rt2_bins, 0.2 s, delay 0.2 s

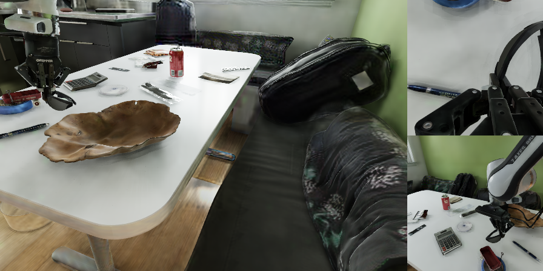R 462 234 63, -19 0 -98, 98 0 -19, 7. Camera 274 -522 328, 66 56 -51, 66 -75 4

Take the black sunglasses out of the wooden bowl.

0 128 127 128 128 128 128 254
